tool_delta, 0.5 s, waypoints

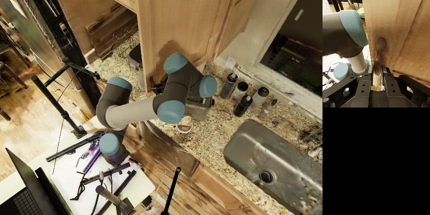R -21 827 527, -63 67 40, 54 0 84, 15. Camera 1435, 0 89 46, 100 0 0

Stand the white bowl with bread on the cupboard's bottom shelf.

R494498497500500500517
